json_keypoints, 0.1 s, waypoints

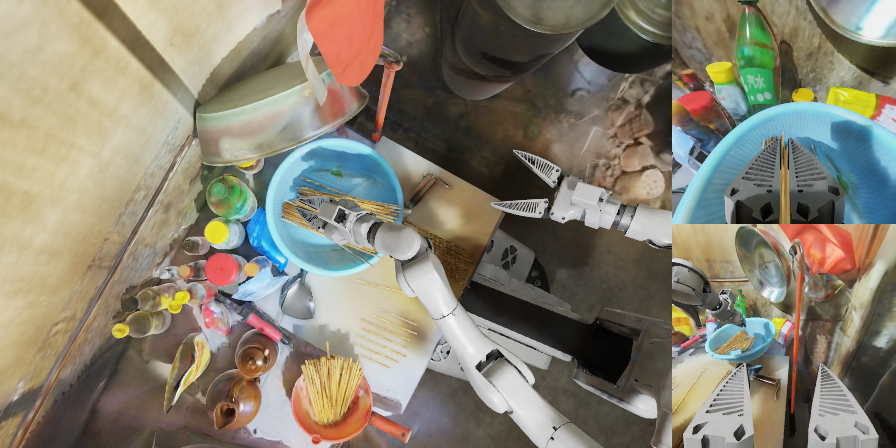R 351 -266 221, 92 -1 -39, 0 -100 2, 119. L 766 -27 134, 77 -1 -64, -1 -100 0, 12. Camera 640 61 1379, 3 -6 -100, -92 -40 0
{"right": {"points": [239.9, -264.7, 266.9, 350.9, -196.6, 219.2, 350.4, -335.4, 221.9]}, "left": {"points": [673.8, -25.8, 210.6, 765.8, -43.2, 133.9, 766.3, -10.9, 133.9]}}

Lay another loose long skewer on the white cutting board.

{"left": {"points": [694.0, -23.9, 192.0, 786.7, -41.5, 116.0, 786.9, -7.6, 115.9]}}
